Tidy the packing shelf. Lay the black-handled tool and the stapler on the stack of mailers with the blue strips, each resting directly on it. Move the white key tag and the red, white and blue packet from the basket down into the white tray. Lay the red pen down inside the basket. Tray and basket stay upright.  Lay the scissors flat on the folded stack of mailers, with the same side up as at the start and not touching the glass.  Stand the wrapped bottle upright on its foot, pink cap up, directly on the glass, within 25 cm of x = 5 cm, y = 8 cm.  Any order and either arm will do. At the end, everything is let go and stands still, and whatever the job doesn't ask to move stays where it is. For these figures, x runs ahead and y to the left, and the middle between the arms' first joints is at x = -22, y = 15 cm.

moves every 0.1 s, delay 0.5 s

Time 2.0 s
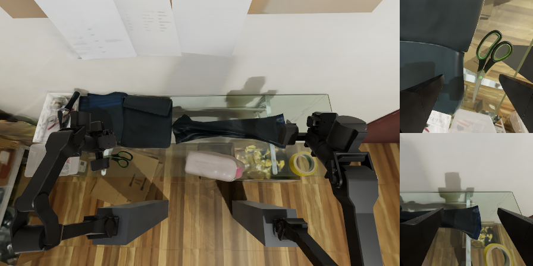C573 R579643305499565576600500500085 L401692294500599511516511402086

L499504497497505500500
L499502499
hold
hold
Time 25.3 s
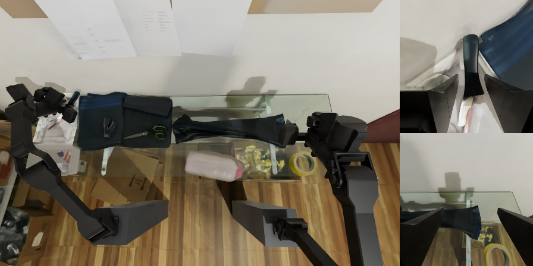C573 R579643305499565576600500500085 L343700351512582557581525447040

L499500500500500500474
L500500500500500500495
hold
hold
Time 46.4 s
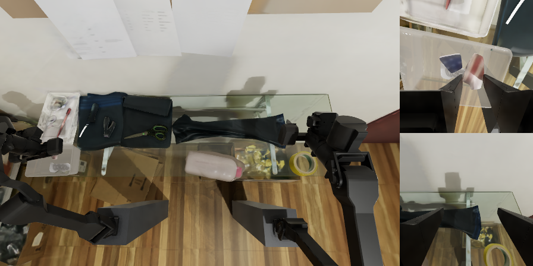C573 R579643305499565576600500500085 L345689288504600498598497518027

L492501518501526504490
L492502520501528504490
L492501522501530505490
L493501523500531505490
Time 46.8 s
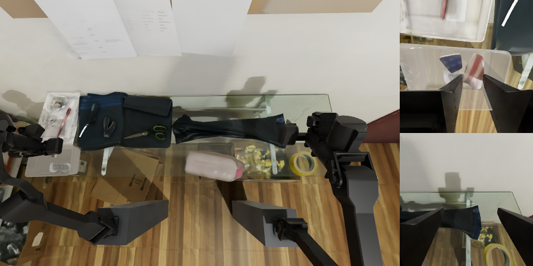C573 R579643305499565576600500500085 L344690291502600499600498503027

L493502523500531506490
L494502523500531506490
L495502521499529506490
L495502520499527506490
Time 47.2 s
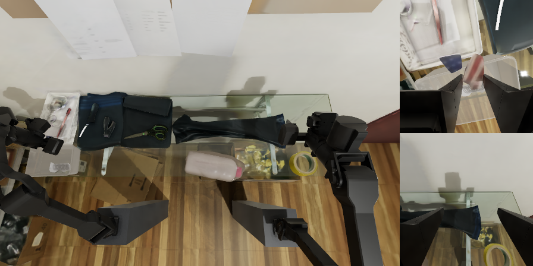C573 R579643305499565576600500500085 L341690298498600502594503466027

L496502518499524505490
L496502516499521504490
L497501513499517504490
L498501509499513503490
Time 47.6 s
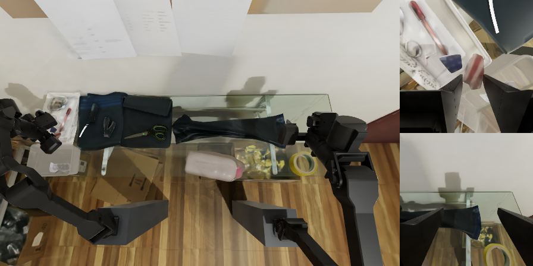C573 R579643305499565576600500500085 L339691307492600505571509430027

L499501505500508502490
L499500502500503501490
hold
hold
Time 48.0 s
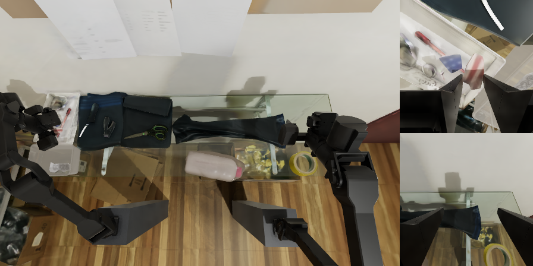C573 R579643305499565576600500500085 L338692313489599508544512411027

hold
hold
L499514503499501496490
L498539507498502490490
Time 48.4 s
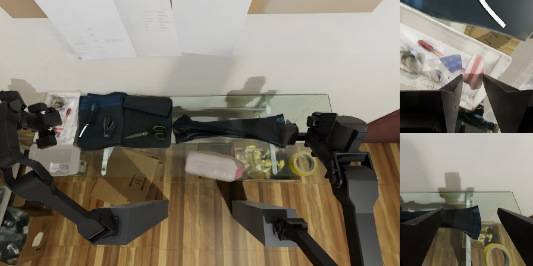C573 R579643305499565576600500500085 L338693315487599509535513407027

L497546506497501488490
L499527503498501493490
L500505501
L500498500
hold
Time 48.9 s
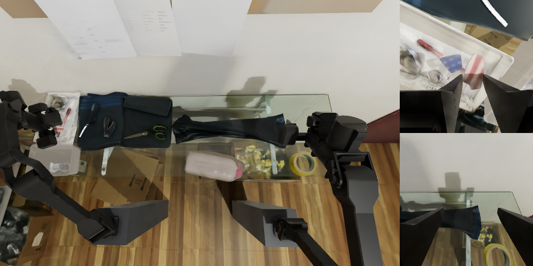C573 R579643305499565576600500500085 L337696316490599508535511407027

hold
hold
hold
hold
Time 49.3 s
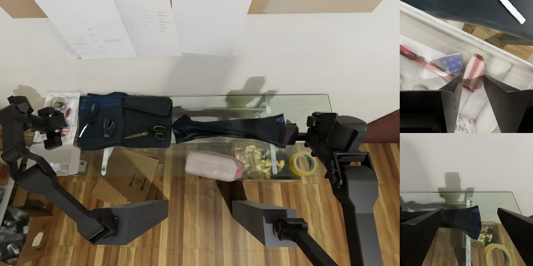C573 R579643305499565576600500500085 L337706317499600506535505406027

L500503500
L500506500
L500507501
L500508500
L500505500500500499514
L501503500500500499511
L500500500500500500510
hold
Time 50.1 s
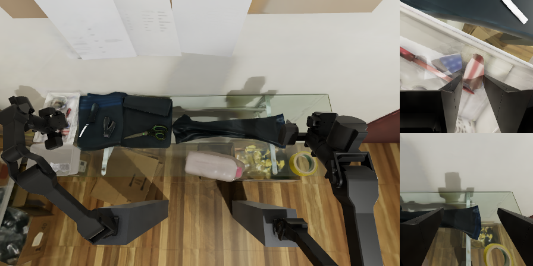C573 R579643305499565576600500500085 L337707317499600506535506406027

hold
hold
hold
hold
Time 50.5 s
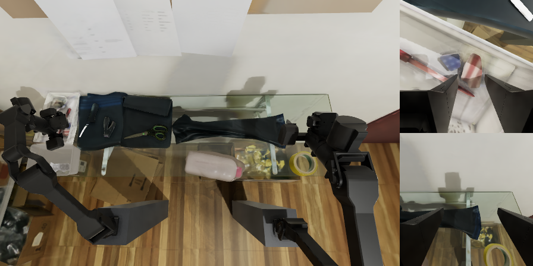C573 R579643305499565576600500500085 L337709316500600506535505406039

L500494500501499502500
L500488499501499504500
L500485499501500505500
L499489499501500504500
L499489499501499504494
L500488499501499505494
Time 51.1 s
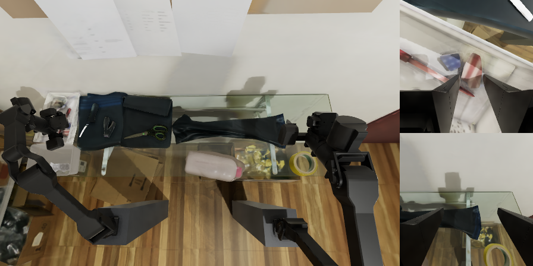C573 R579643305499565576600500500085 L337709316499600506535506406036

L500485499501499505500
L500489500501499504500
L500495500
hold
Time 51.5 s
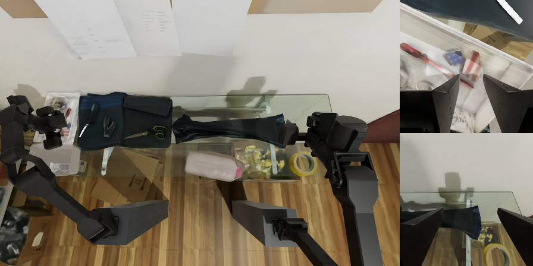C573 R579643305499565576600500500085 L337704316494600507535509407035

hold
hold
hold
L500500500500499500500
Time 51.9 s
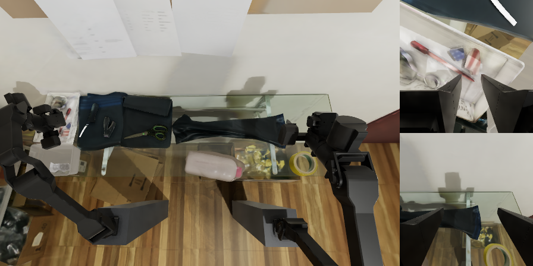C573 R579643305499565576600500500085 L337699316488599509535512407030

L499501502502495498500
L498500505504490497500
L497500507506484496500
L498501509507480494500
L497501511508477493500
L497501513509475492500
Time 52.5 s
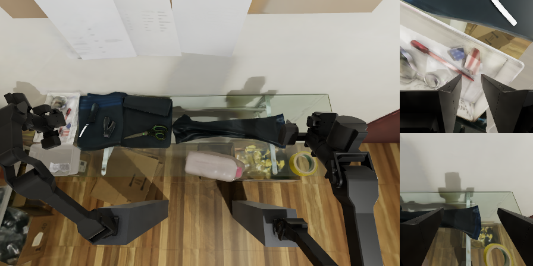C573 R579643305499565576600500500085 L337699316487599509536513408030

L496501513509474491500
L497501513509474490500
L496500512508474490500
L497500511507476490500
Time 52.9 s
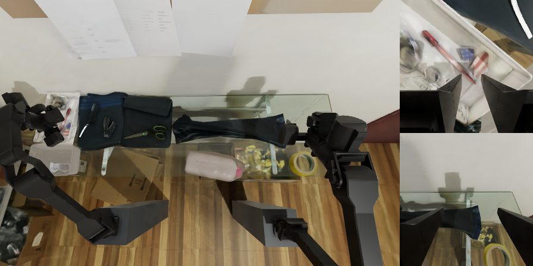C573 R579643305499565576600500500085 L336699319490599513557517420030

L497500510506479491500
L498500508505483492500
L498500506504487494500
L499500504502492496500
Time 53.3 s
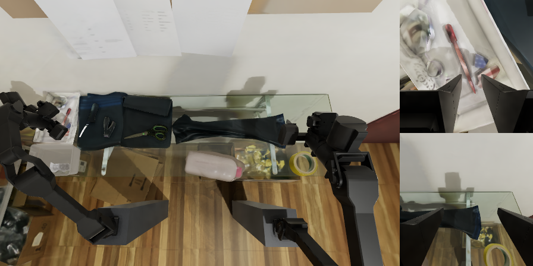C573 R579643305499565576600500500085 L334700324495597522584516448030

L500500502501497498500
hold
hold
hold
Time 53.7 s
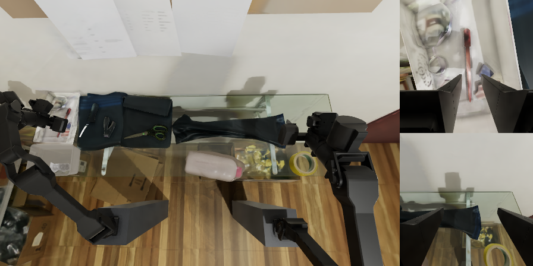C573 R579643305499565576600500500085 L333700328499596528596509474030

hold
L499506502500501500495
L498512503500501500495
L498514504
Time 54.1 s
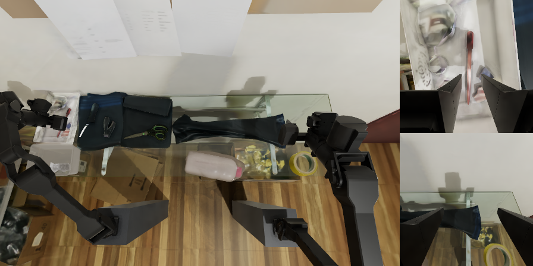C573 R579643305499565576600500500085 L333700328500596529598507479030

L499511503500501500500
L499511504500501500496
L499513505
L499514505
L500510502500500500496
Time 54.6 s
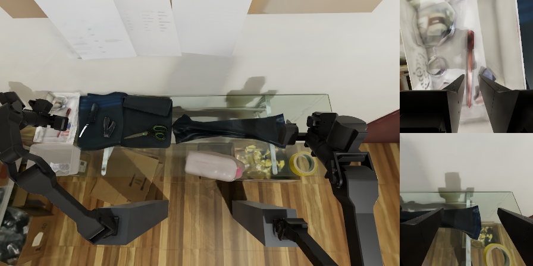C573 R579643305499565576600500500085 L332702329500596529597507478022

L500506501500500500495
L501503500500500500483
L500500501500500500489
L500501500500500500492
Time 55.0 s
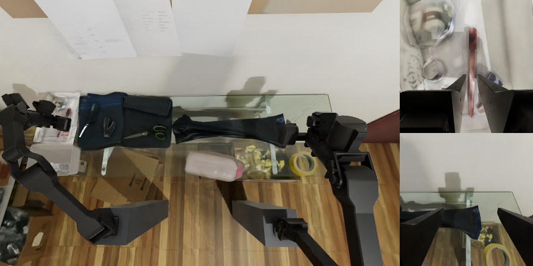C573 R579643305499565576600500500085 L332707331500596529597507478017

L500500500500500500492
L500500500500500500492
L501495498
L501488497
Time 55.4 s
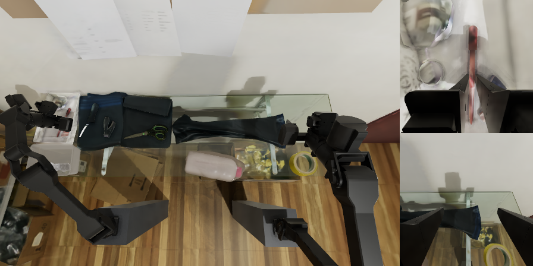C573 R579643305499565576600500500085 L332709331500596529597507477008

L501485496
L501489497
L501490496
L502488495
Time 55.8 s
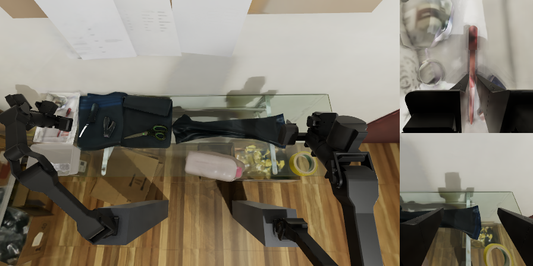C573 R579643305499565576600500500085 L332709331500596529597507477008

L502486494
L501489496
L501490495
L501488494
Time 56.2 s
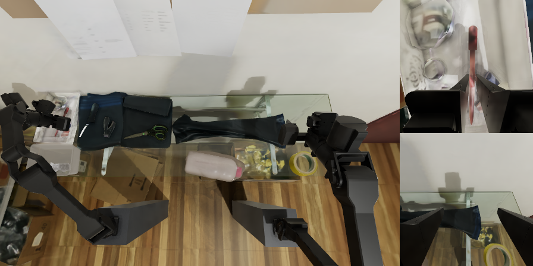C573 R579643305499565576600500500085 L332705330500596529597507477008

L502487493
L501490495
L501490494
L502489493
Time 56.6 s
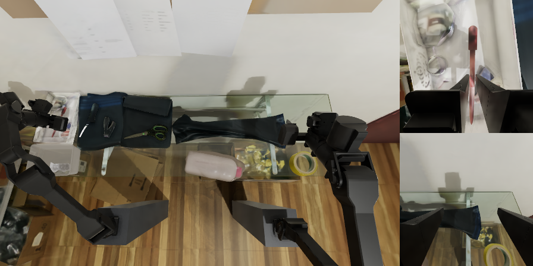C573 R579643305499565576600500500085 L333700328500596529597507478008

L503487492
L501490494
L501491495
L502489494
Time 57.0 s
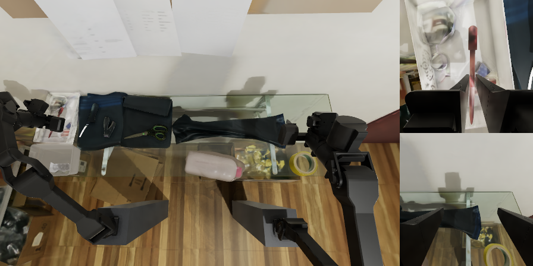C573 R579643305499565576600500500085 L333696326500596529597507478008

L502487492
L502490494
L500496497
hold
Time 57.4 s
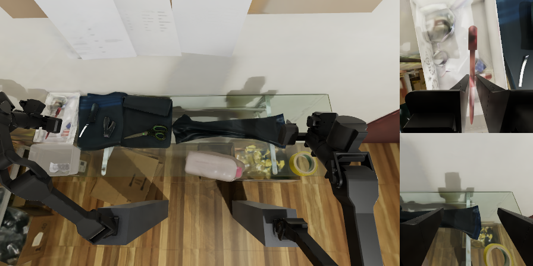C573 R579643305499565576600500500085 L334691323500596529597507478008

hold
hold
hold
hold
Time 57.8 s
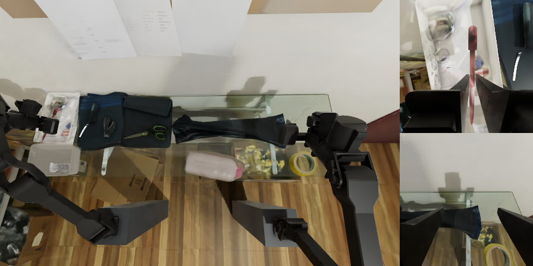C573 R579643305499565576600500500085 L334687321499596530597507478008

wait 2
L500500499500501500492
L500500497499504501492
L499500494499507502492
L499500492499510503492
L499500489498513503492
L499500486498516504492
L499500484498519505492
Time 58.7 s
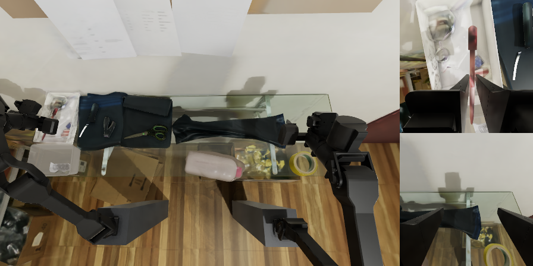C573 R579643305499565576600500500085 L334687321500596530597508477008

L500500483498521505492
L500499482498522505492
L500500481498523505492
L501501480498524506492
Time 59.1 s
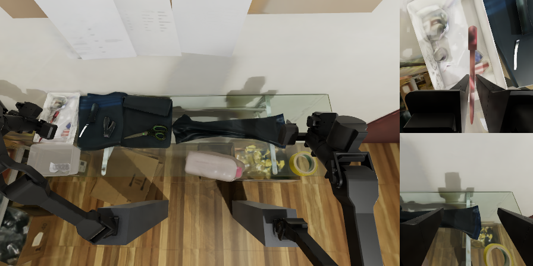C573 R579643305499565576600500500085 L334687317501596528592510462008

L502501479499525505492
L502501480499525505492
L502501481499524505492
L503501481499523505492
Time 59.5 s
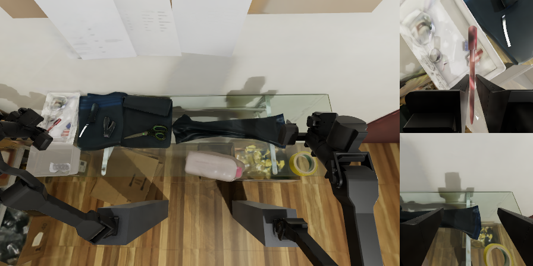C573 R579643305499565576600500500085 L334687310503597526576515437008

L503501482499522504492
L503502483499520503492
L503501486500518503492
L503501488500515503492
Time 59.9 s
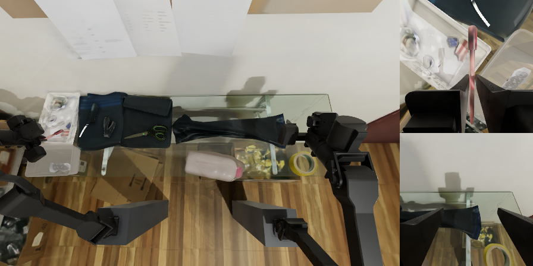C573 R579643305499565576600500500085 L334687302505597524549518415008

L503501489500512502492
L502500492500509502492
L501500495500505501492
hold
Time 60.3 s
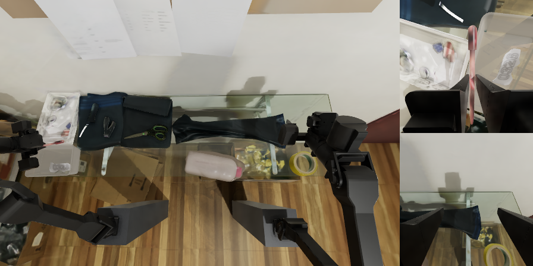C573 R579643305499565576600500500085 L335687295507597522521520404008

hold
hold
hold
hold
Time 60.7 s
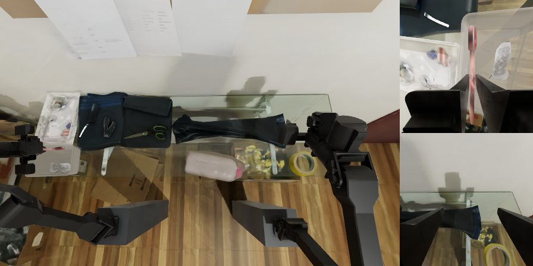C573 R579643305499565576600500500085 L337687291508597521506521402008

L500511500498501497492
L499537501493502490492
L501556500489503484492
L502550497490502486492
L501523498495501493492
L500505500
hold
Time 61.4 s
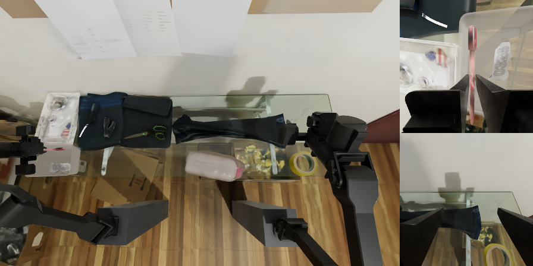C573 R579643305499565576600500500085 L336690291511597519505519402008

hold
hold
L500503500
L500507500
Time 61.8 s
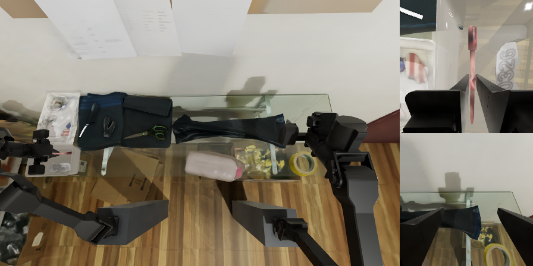C573 R579643305499565576600500500085 L337705291526596509504508400008

L500508500
L500507500
L500505499500500500514
L500502500500500500511
L500501500500500500510
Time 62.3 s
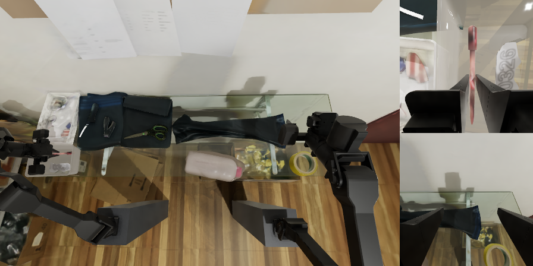C573 R579643305499565576600500500085 L337706291527596509504508400008

hold
hold
hold
hold
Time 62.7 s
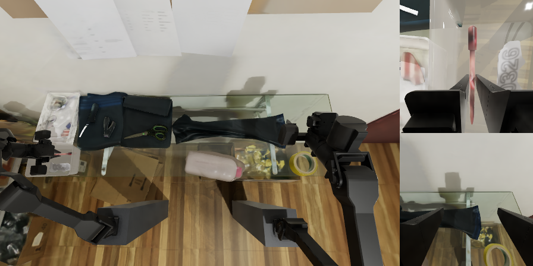C573 R579643305499565576600500500085 L337708290527596509504508400016

L501495499
L500489498
L500485497
L500486498
L499490495499500503500
L499494492497501506500
L500496492497501507500
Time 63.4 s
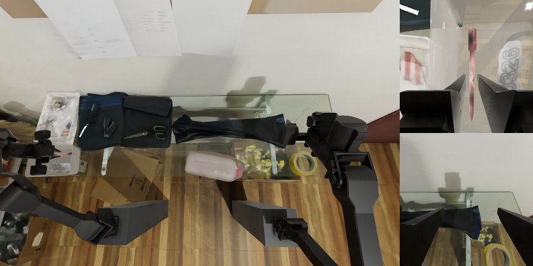C573 R579643305499565576600500500085 L337707291526596509505508400018

L499497492497501506500
L499497492498500505500
L499497493498500505500
L499498494498500505500
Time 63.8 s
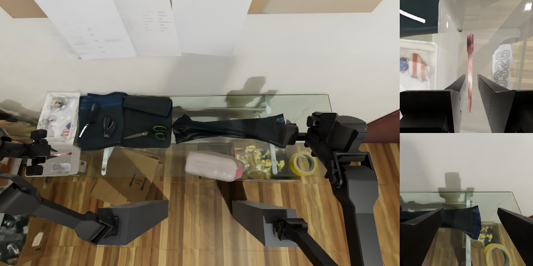C573 R579643305499565576600500500085 L337703289525596508504507400018

L499498495498500504500
L500498495498500503500
L499499495499500503500
L499498495499500503500
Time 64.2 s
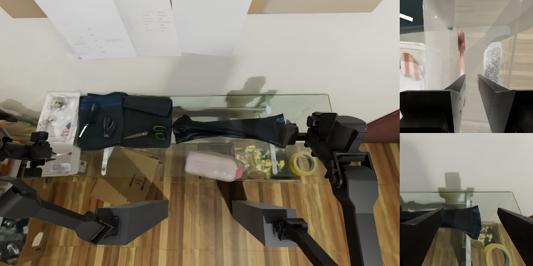C573 R579643305499565576600500500085 L337702286517598504502504400018

L499498495499500503500
L500498495498500503500
L500499495498501503500
L499498495499501503500
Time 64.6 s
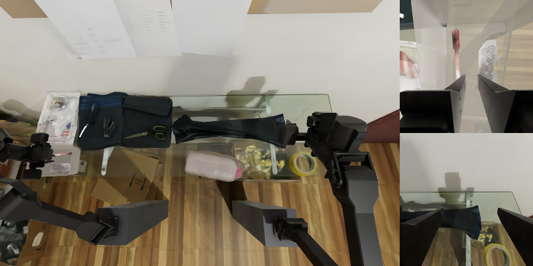C573 R579643305499565576600500500085 L337701284512599501502501400018

L499498495499500503500
L499498495498500504500
L499498495499500503500
L500499497
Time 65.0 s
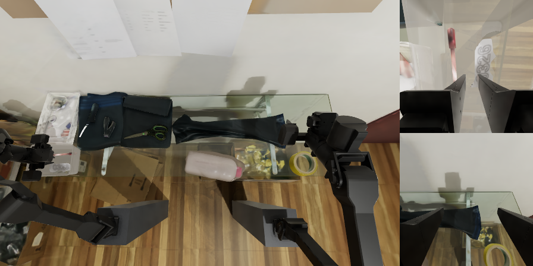C573 R579643305499565576600500500085 L337701282509600500501500400018

hold
hold
hold
hold
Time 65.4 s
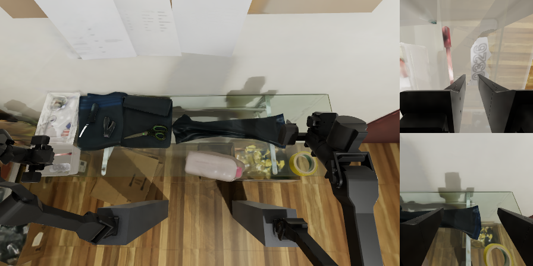C573 R579643305499565576600500500085 L337700280504600497500497400018

L501504498500500500491
L503509495500500501491
L504513493
L503509496500500500505
L502509496500500500491
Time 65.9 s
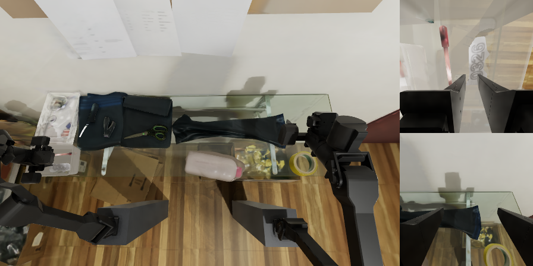C573 R579643305499565576600500500085 L337700280504600497501497400018

L502511496500500500491
L503514495
L502509497
L501507498
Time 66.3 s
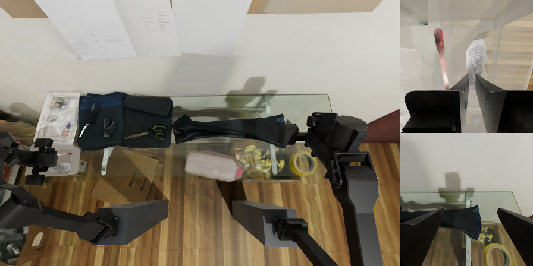C573 R579643305499565576600500500085 L338704278503600498501498400009

L500506500
L500504503
L499501506
L500501508
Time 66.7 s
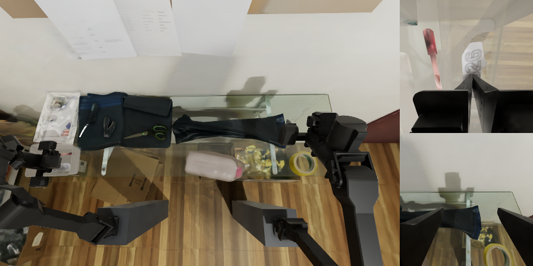C573 R579643305499565576600500500085 L340708276503600497501497400000

L500501509
L501502505
L500501502
L500495500499500500514
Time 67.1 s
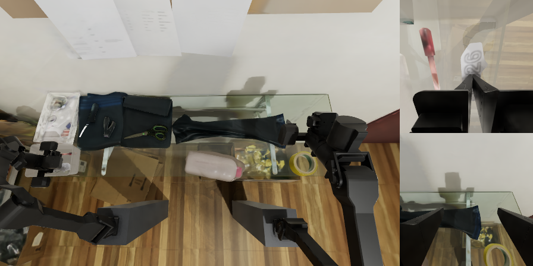C573 R579643305499565576600500500085 L339709277503600498501498400000

L501490499499500500514
L500487499500500500513
L500486500500500500534
L500485500500500500535
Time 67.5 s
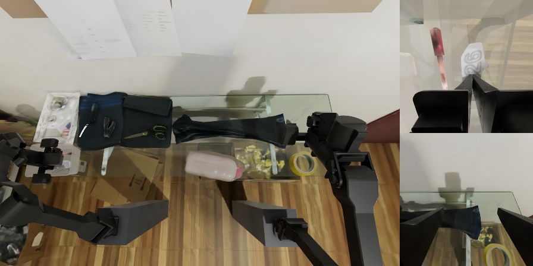C573 R579643305499565576600500500085 L339709280503600498501498400000

L499486499500500500523
L499492499
L500497500
hold
